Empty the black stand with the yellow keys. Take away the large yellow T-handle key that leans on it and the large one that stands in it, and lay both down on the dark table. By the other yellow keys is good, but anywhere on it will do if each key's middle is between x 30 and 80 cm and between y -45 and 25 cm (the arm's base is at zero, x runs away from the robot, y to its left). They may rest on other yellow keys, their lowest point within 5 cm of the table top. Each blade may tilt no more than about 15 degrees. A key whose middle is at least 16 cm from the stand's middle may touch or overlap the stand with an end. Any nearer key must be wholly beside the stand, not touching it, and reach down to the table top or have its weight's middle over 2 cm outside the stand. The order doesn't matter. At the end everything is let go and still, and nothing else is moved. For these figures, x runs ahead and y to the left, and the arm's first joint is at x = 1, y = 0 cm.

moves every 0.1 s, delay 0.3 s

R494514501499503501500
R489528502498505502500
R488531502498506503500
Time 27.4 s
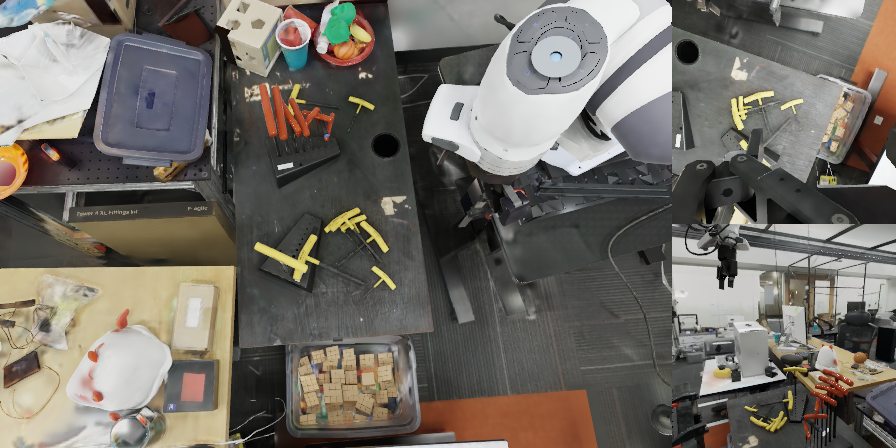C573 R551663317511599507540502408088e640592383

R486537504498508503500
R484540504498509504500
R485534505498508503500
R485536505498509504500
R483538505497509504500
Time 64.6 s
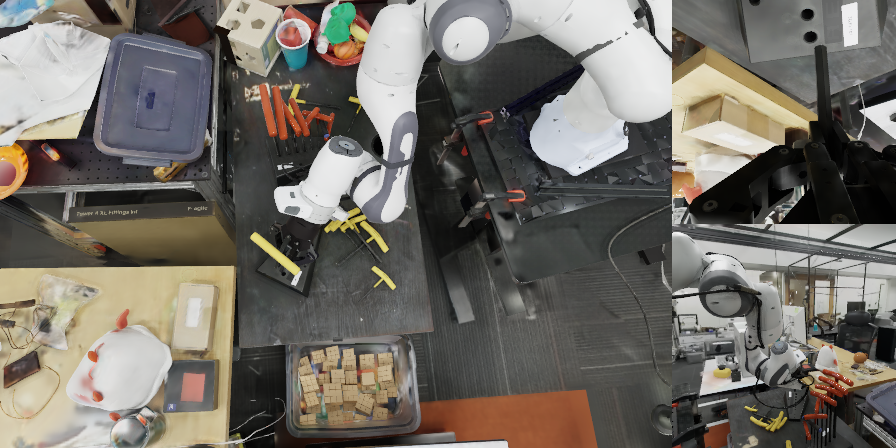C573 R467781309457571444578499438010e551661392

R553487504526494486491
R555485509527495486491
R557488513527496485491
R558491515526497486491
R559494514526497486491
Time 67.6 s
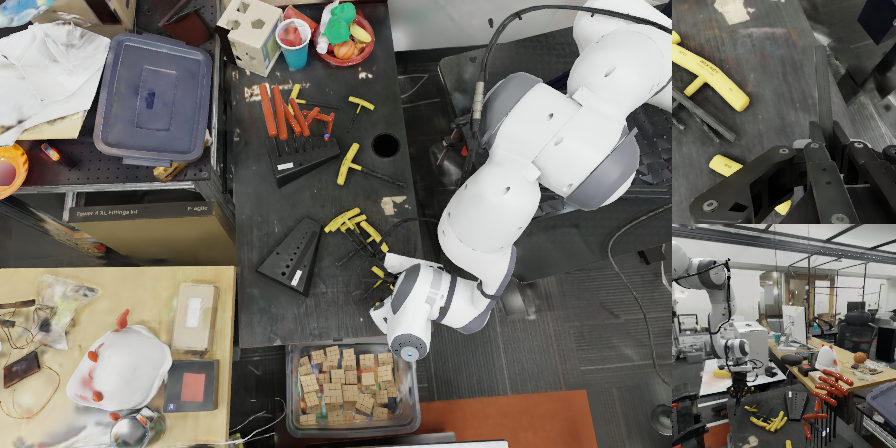C573 R548803315515579560597499476010e574649328

R500513502506500500491
R500512502506500500491
R501511503506500499491
R500510503506500500491
R500507503506500500491
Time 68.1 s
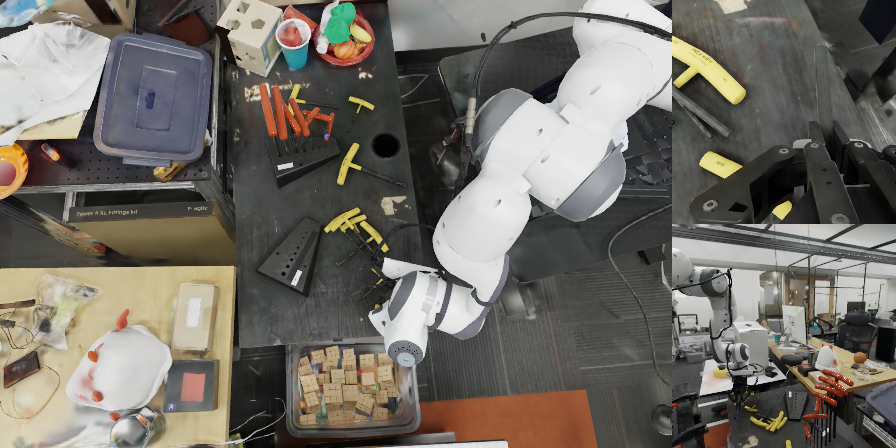C573 R548808315516577562597499476010e573656326

R499504503505500500491
R499502503505500500491
R499501504505500500491
R500500504504500500491
R500500504504500500491
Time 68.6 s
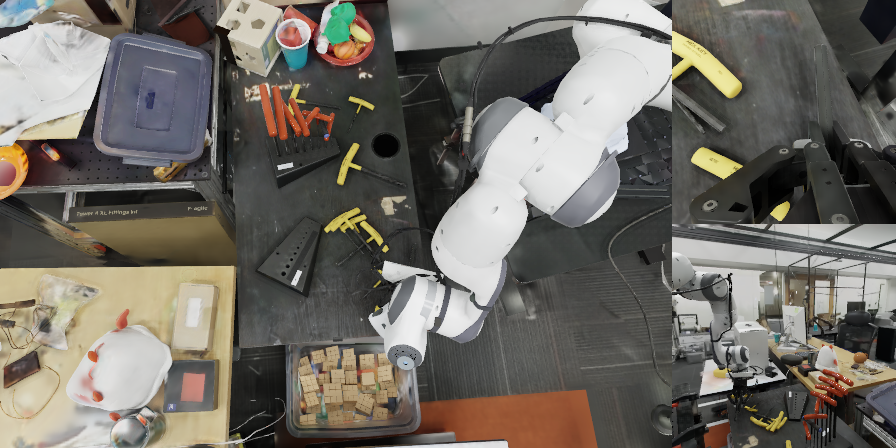C573 R548811314517575564597499476010e573659325

R500501503503500500491
R500501502
hold
hold
hold
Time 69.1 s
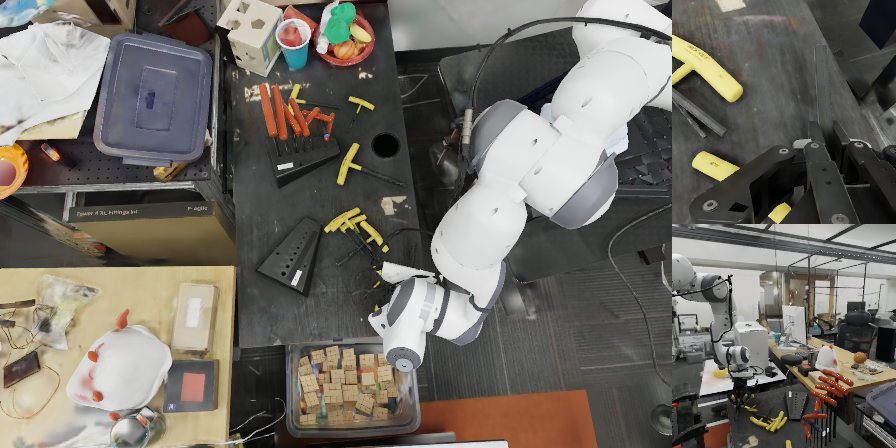C573 R548811315517574566597499476010e573660325

hold
hold
hold
hold
hold
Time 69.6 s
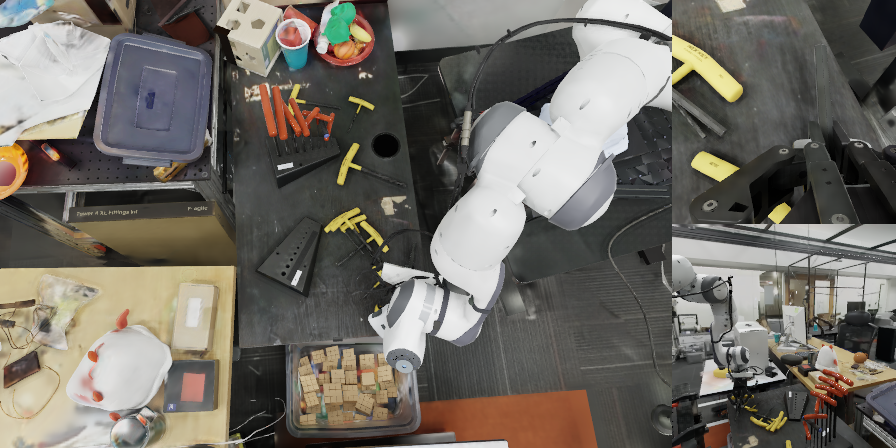C573 R548811315517573566597500476010e573661325

R500499501500501500530
R500499501500501500530
R500499500500500500529
R500499500500500500519
R498482494500500500510
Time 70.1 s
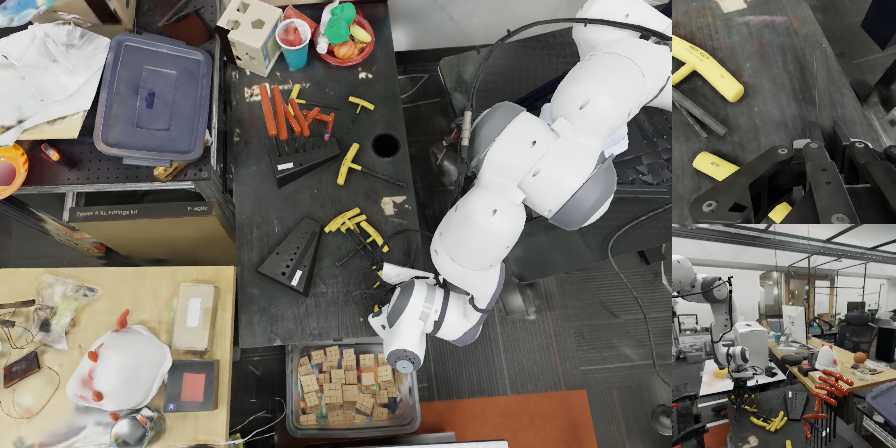C573 R548811315516573566597500476016e573661325

R497466488
R495447482
R495434480
R497427482
R501425486
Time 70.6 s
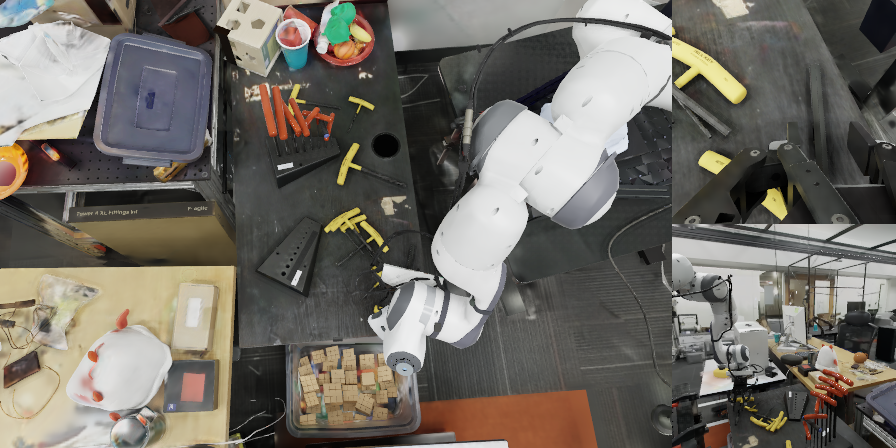C573 R547807314516572567597501476040e574659325

R506446494
R510469500498501497500
R512488505498501496500
R513499507498501495500
R512502506498501495500
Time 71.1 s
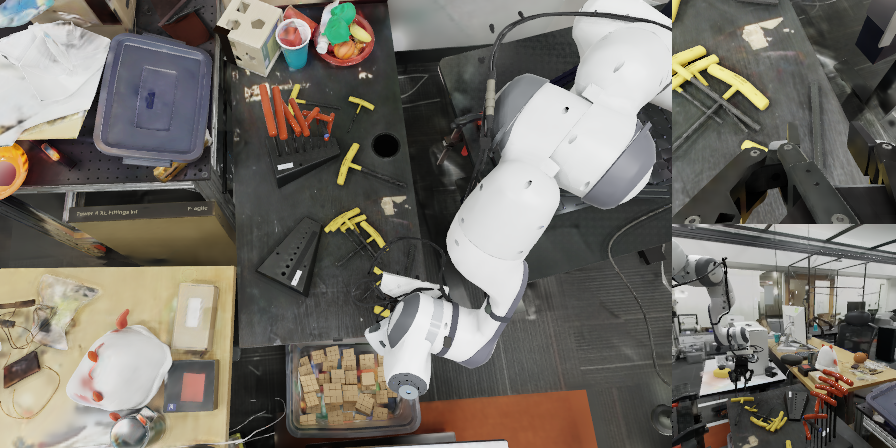C573 R543784305513572568597504477040e577645327

R510501503498501496500
R507500501497501497500
R503499499497500498500
R501499498
hold
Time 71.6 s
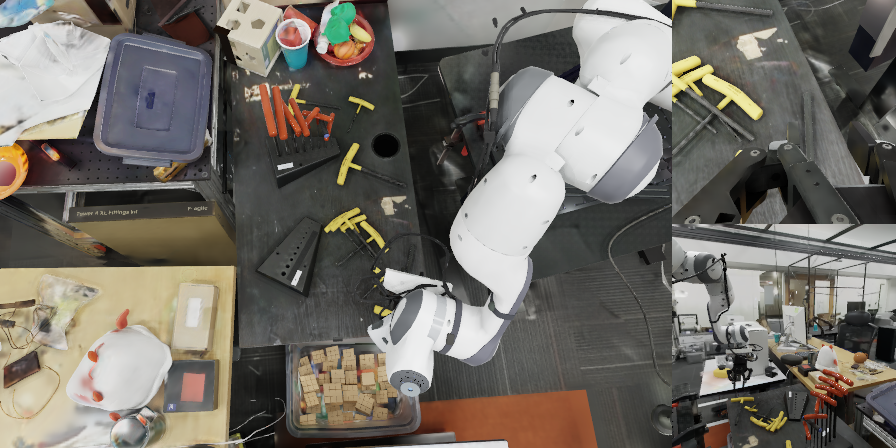C573 R545782307516572568597502476040e577643328

hold
hold
hold
hold
hold
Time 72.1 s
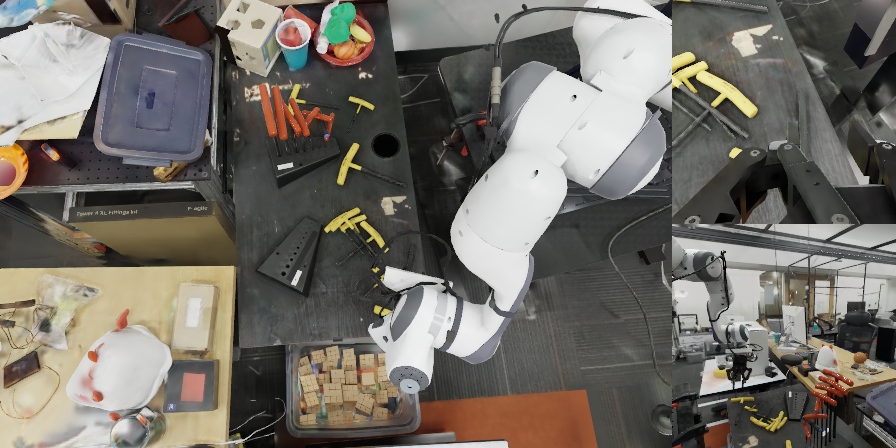C573 R546782307517573566597500476040e578641329

hold
hold
hold
hold
hold
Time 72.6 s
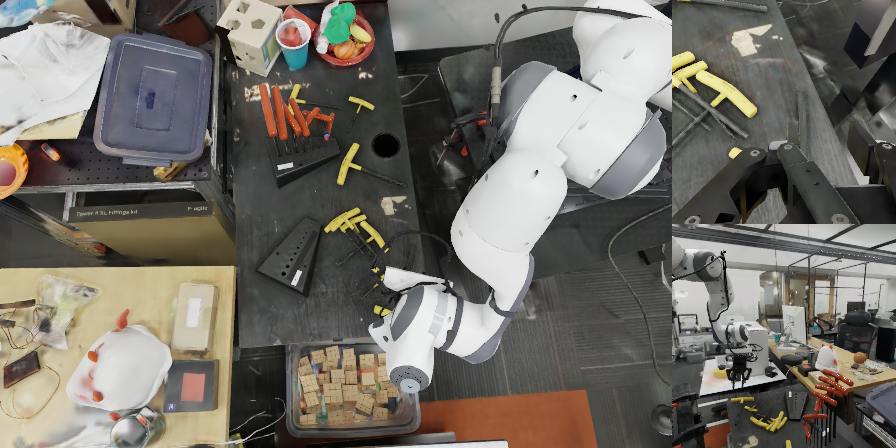C573 R546782307517573566597500476040e578641329

hold
hold
hold
hold
hold
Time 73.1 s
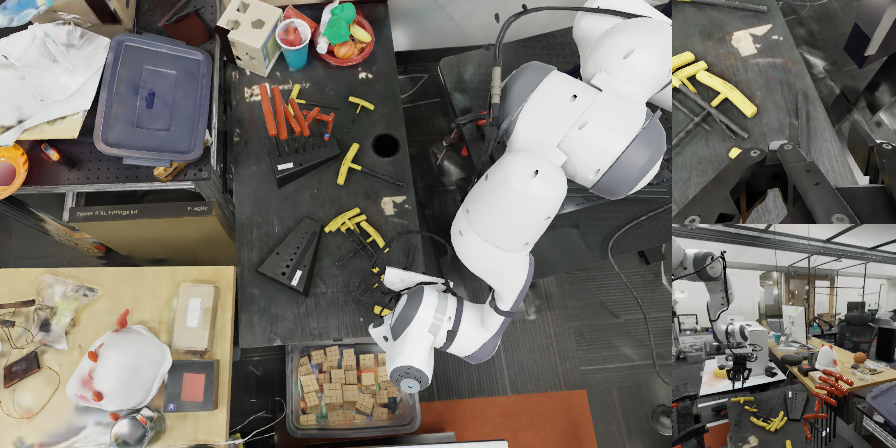C573 R546782307517573566597500476040e578641329

done
